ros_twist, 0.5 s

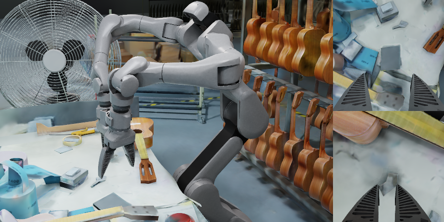R 402 -130 34, 0 0 -100, -25 97 0, 44. L 464 311 188, 6 -16 -98, -94 -34 0, 118. Base. Camera 732 1522 853, -33 -88 -34, -94 35 0

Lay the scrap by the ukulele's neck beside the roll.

right_twist: {linear: {x: 0.070, y: -0.132, z: 0.000}, angular: {x: 0.01, y: -0.01, z: 0.52}}
right_gripper: {position: 0.043}
left_twist: {linear: {x: 0.000, y: 0.000, z: 0.000}, angular: {x: 0.00, y: 0.00, z: 0.00}}
left_gripper: {position: 0.118}
cmd_vel: {linear: {x: 0.000, y: 0.000}, angular: {z: 0.000}}
